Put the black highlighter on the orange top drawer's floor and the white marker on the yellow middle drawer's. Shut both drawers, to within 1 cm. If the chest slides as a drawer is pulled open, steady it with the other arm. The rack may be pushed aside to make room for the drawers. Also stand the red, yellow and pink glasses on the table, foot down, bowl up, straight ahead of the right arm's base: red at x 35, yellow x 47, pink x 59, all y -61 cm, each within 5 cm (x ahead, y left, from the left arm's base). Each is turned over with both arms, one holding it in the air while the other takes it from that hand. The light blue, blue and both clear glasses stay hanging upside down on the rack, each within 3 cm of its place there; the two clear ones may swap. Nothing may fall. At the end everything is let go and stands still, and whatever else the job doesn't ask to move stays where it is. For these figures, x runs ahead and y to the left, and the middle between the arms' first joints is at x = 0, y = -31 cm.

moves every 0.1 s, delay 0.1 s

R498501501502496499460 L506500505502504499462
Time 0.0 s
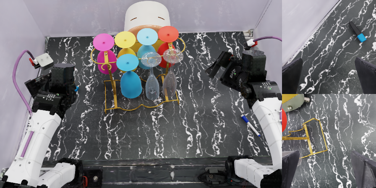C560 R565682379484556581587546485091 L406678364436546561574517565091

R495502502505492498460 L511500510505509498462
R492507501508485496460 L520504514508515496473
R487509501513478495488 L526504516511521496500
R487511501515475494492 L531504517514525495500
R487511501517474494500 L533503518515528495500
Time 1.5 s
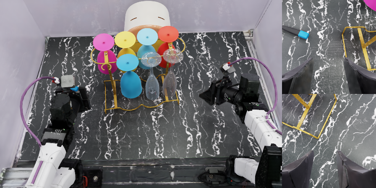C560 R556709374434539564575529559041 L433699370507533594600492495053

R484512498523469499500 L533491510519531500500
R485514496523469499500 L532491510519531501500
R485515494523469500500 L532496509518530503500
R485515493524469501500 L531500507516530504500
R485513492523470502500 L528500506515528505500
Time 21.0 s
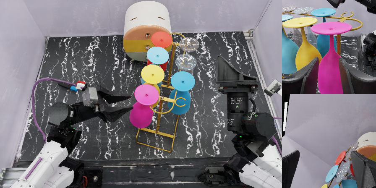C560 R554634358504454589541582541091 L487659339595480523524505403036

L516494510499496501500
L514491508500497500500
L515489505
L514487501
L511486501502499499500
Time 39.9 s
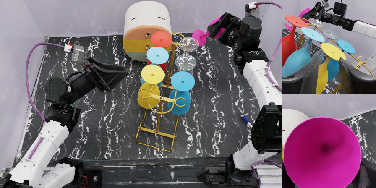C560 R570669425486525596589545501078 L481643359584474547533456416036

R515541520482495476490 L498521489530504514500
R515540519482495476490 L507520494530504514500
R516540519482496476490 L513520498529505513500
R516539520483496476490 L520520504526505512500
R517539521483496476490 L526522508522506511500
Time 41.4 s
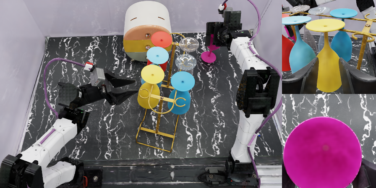C560 R578703441495563577600503504078 L490659354595480523524504403036

R501517505500501496490 L501495505
R501515505500501496490 L500494503
R501513505500501496490 L500495502
R501513504500501496490 L500498501
R501512503500501496490
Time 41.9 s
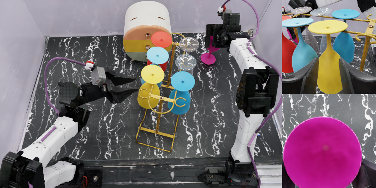C560 R578706441495564577600503504078 L490658356595479523524506403036

R501511503500501496490
R501508504500501496490
R501506505501501496490
R501505505501501496490
R501505505501501496490
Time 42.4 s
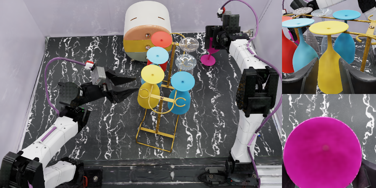C560 R578707440495565576600503504078 L490658356595479523525506403036

R501506505501500496490
R501505503
R502503502
hold
hold
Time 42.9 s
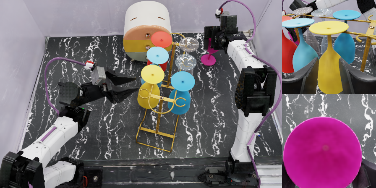C560 R578709442498564577600499504078 L490658356595479523525506403036

hold
hold
hold
R500500499499500501514 L503500502499500500500
R500500499499500501514 L506499505498499499500
R500499499500500501513 L515498508498499498500
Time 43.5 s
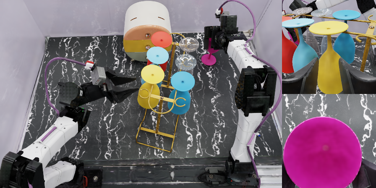C560 R578709442498564577600499504089 L491658356595479523525506403036

R500500499 L522498511497498498500
R500498497 L527498512497499498500
R500497494499500501500 L527498512
R499492487498500501500 L522499511499499499500
R499487481497500501500 L519500510
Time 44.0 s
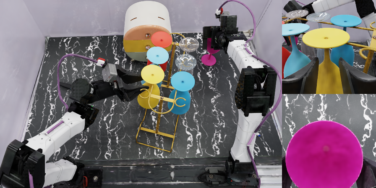C560 R578709442498564577600499504091 L500658357595478522523502403036

R499475472497500500500 L512500507500499500500
R500462466 L508499505
R500457470 L504498504
R500456474 L502498504501500500500
R500465477 L501499504
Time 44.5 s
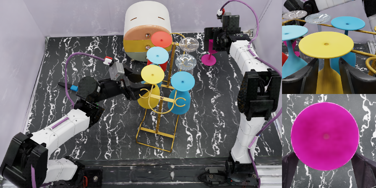C560 R578702435498565576600499504091 L504658358595478522523501403036

R500475477 L501500503
R500479478 L501499502
R500480480 L501498502
R500478483 L500498501
R500477485501500501500
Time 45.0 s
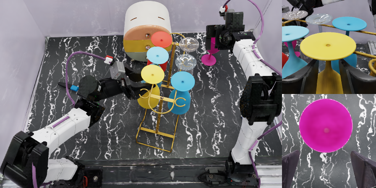C560 R578698431498566575600499504091 L504658359595478522523501403036

R500476487
R500474488503500501500
R499476489
R499478491
R499481492
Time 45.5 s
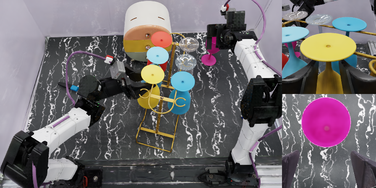C560 R578695429498566575600499504091 L505658359595478522523501403036

R499483492 L500500499500500500486
R499483493 L500500500500500500486
R499483493 L500500500500500500489
R499483493
R499482494
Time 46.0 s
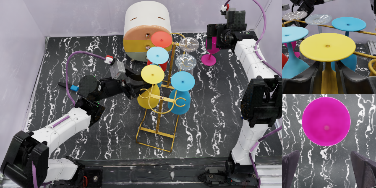C560 R578695429498566575600499504091 L505658359595478521522502403022

R499483495
R499484496503500501500 L500500500500500500490
R498489499 L500500500500500500490
R498495501 L500500500500500500492
R499500502
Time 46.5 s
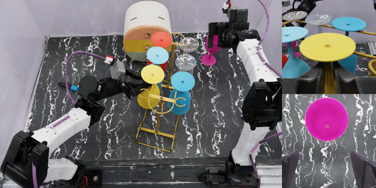C560 R578690427498565576600499504091 L505658359595478521522502403013

R500503502
R500503502
R499503502 L500500500499500500488
R500503502 L500500500499500500488
R500503502 L500500500499500500489
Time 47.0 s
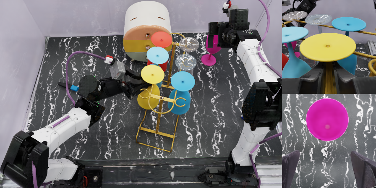C560 R578690427498564576600499504091 L505658359595478521522502403011

R501503502 L500500500499500500490
R500503502 L500500500499500500490
R500503502
R500503502
R500502502
R500502502
R500502502
R500502502
R500503502
R500503501
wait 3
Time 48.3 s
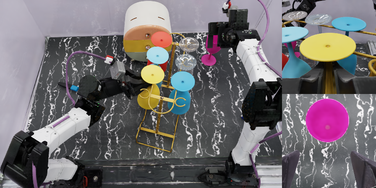C560 R578690428498564577600499504091 L505658359595478521522502403011

hold
R499492499504501503500 L499500501
R497485498508502507500 L498500501
R494475487513503513500 L496498501
R491467474516503518500 L495496500
R494465475515503515500 L495496500
R494455474518503516500 L493495500
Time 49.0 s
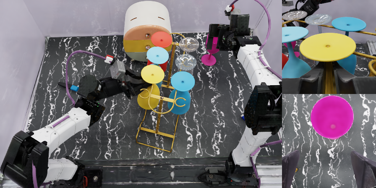C560 R576688423493557582599512501091 L505658359595478521522501402011

R493457473519503516500 L491493501
R493475473513502514500 L491493500
R493474469513503515500 L489492501501501500490
R493468469515503517500 L489491500
R494477472512503515500 L490492500
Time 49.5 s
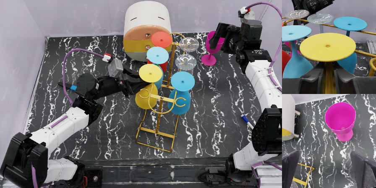C560 R574677415488541590596527500091 L502657360595479522522500402011

R494473468513503516500 L489491498
R493469468515503517500 L488490496
R494480472512502514500 L489490496
R493477469513503515500 L486489497501500499490
R491473469515503516500 L483490497
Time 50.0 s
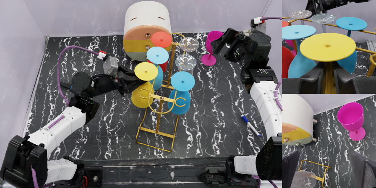C560 R571668404486525596590544502091 L499656360595480522522499402011

R492483474511502514500 L485492498
R493479470512503515500 L478487500497497499490
R493476470514504517500 L473484501494495498490
R494486475510503514500 L476486502494496498490
R494484473511504514500 L474478501492496496490
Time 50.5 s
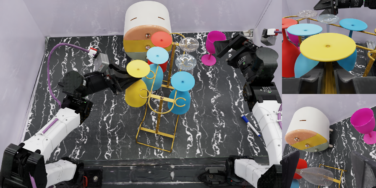C560 R569659393486507599581559507091 L492653361594480527526495404011

R496482475512505514500 L474474501488497494490
R497489477510505513500 L473475502486496494490
R497488474511506514500 L471469501485496492490
R498485475512506514500 L472466500484497491490
R498488476510506513500 L474468501483498491490
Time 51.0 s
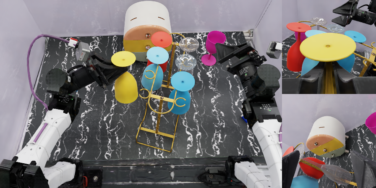C560 R565651384488490599571569516091 L481643363590477536532480407011

R497486474511506514500 L474467505482496490490
R496485472512506515500 L475467508481495489490
R497491476510506513500 L479472508484496491490
R499487473512507515500 L482470513483494489490
R500483471513509517500 L485470520481491487490
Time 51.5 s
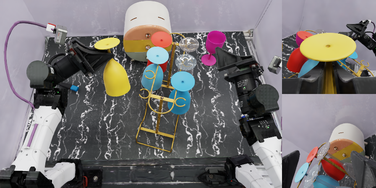C560 R560642372492472596559576527091 L472629366585474546534461415011

R499481468515509519500 L493470528479489484490
R501478466515510521500 L498471536478487483490
R502487476511508516500 L508477541477487481490
R500496484506506509500 L516481543477487481490
R502508496501506502500 L511490534482489486490
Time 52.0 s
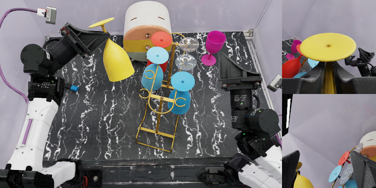C560 R554631358500452588538581544091 L472616374576471559532439428011

R501514502498505498500 L514492533484488487490
R498519505496503495500 L518492532485488486490
R495522507495502493500 L518491528488490488490
R493523508494501492500 L525494526488491487490
R494523507494501493500 L525497527487490487490
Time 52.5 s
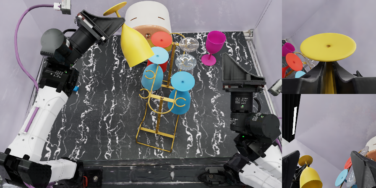C560 R555629356505449586534582546091 L482612383567473570527421444011

R494522507494501493500 L524495524489491488490
R494522507494502493500 L531497522489492488490
R494522507494502493500 L531500523488492488490
R494520507495501493500 L531500521489492487490
R497515506496501495500 L535503520488493488490
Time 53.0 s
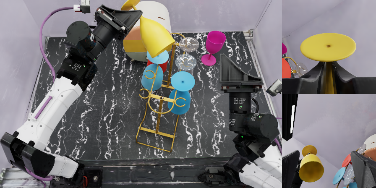C560 R554631357504451587536582545091 L494613391559478578520411460011

R498509504497501496500 L535506519488493488490
R499504502 L535505518488493488490
L537507517488493488490
L537509516488494489490
L538509516488494489490
